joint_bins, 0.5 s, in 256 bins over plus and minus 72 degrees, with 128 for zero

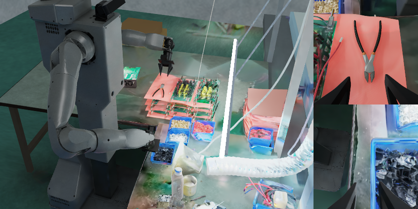R joints -45 -58 88 110 -20 -20 36, 366 -99 85, -8 58 -81, 99 13 0, 28. L joints -50 44 40 -108 12 -11 90, 239 485 206, 7 -70 -71, -100 -9 -1, 45. Camera 881 -1455 1362, -28 78 -56, 94 34 0

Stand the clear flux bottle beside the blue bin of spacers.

131 109 122 134 115 142 123 240 128 128 128 128 128 128 128 126
